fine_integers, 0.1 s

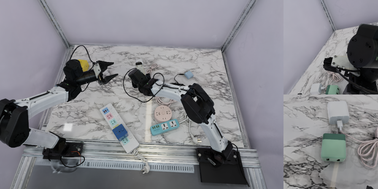R 434 11 68, 77 14 -62, 20 -98 3, 67. L 353 137 248, 47 -88 -12, -84 -40 -38, 58. Camera -114 -29 872, 47 3 -88, 4 -100 -1
43372,1143,6785,-27594,-3061,-13351,6666,35309,13719,24842,15332,-13823,17218,5843

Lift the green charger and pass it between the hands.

45020,1315,5246,-27400,-3036,-13659,6582,35305,13713,24858,15327,-13824,17219,5853
